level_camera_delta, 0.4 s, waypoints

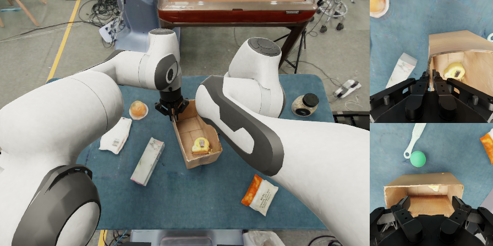R 99 628 288, -17 98 -5, 28 0 -96, 85. L -50 706 339, 5 94 -34, 98 1 18, 6. Camera 859, -1 91 41, 100 1 0

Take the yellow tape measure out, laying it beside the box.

R500500500 L521485506495501515494
